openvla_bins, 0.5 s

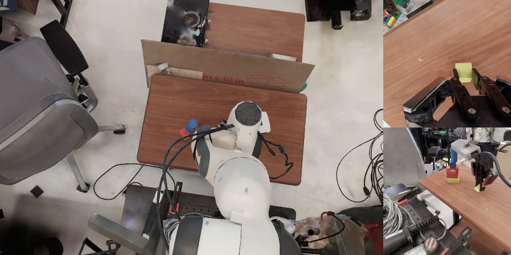R 152 36 1210, 1 21 98, -82 -56 13, 29. Camera 1239, 0 -21 -98

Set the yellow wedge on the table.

128 130 139 128 128 132 0
